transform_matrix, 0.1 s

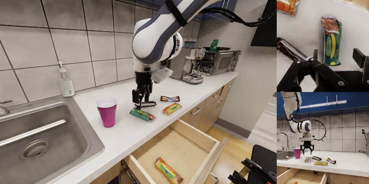R 622 38 258, -1 0 -100, -26 96 0, 71. Camera 302 370 541, 66 -62 -42, -68 -74 2
matrix: -0.965 -0.263 -0.011 0.622 -0.263 0.965 -0.003 0.038 0.012 0.001 -1.000 0.258; gripper: 0.071

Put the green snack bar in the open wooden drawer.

matrix: -0.965 -0.263 -0.005 0.628 -0.263 0.965 -0.004 0.037 0.005 -0.002 -1.000 0.215; gripper: 0.070
